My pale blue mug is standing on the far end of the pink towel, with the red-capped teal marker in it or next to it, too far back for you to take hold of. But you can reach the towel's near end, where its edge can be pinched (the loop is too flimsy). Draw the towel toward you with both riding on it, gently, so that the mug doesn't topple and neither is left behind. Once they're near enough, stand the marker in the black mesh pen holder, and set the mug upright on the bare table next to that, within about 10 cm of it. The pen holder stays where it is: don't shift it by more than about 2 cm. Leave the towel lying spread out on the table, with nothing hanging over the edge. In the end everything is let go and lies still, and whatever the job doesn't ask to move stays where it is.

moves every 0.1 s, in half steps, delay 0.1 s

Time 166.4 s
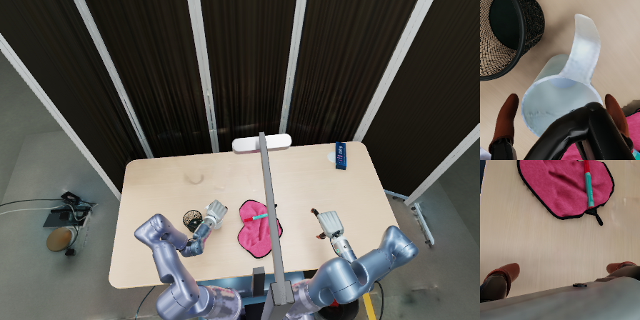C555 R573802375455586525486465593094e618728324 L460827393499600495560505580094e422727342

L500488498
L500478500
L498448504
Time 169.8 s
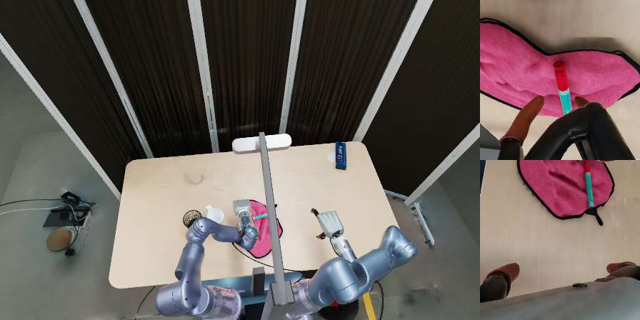C555 R573802375455586525486465593094e618728324 L499831398548588497489510599034e458740345

L502514498
L502516496
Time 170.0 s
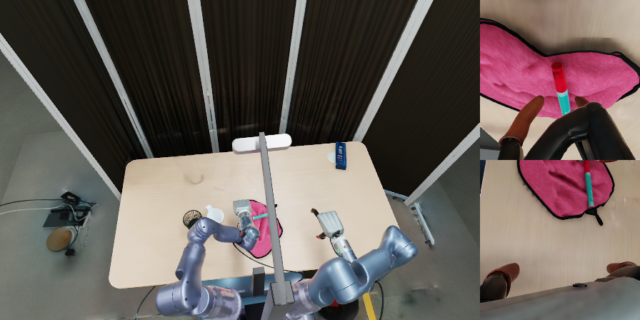C555 R573802375455586525486465593094e618728324 L499832398548588497488509599034e459740345

L502516498
L502514498
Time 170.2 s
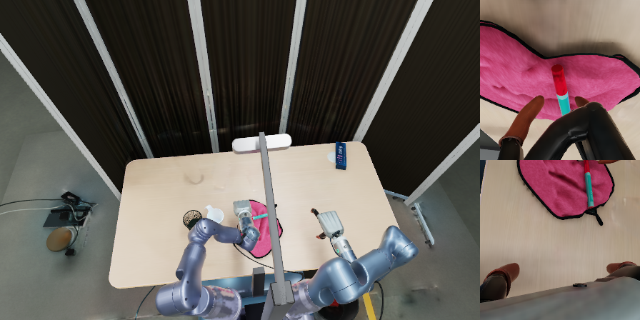C555 R573802375455586525486465593094e618728324 L499833398548588497488509599034e459741344

L502508498e510496501
L502504498e508494503
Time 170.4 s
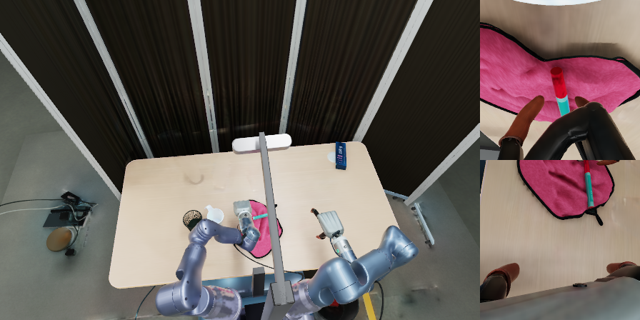C555 R573802375455586525486465593094e618728324 L499835398548588497488509599034e460741344

L500500500
hold
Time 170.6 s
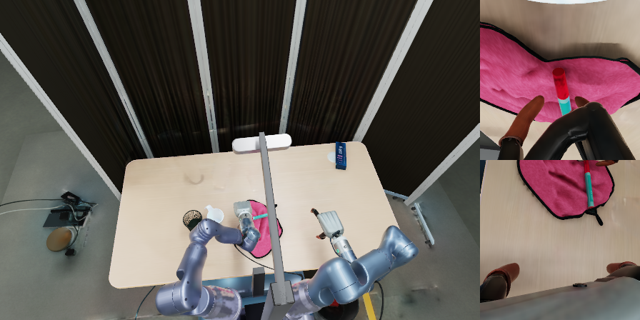C555 R573802375455586525486465593094e618728324 L499835397548588497489510599034e461741344

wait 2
L500508500
L500516500
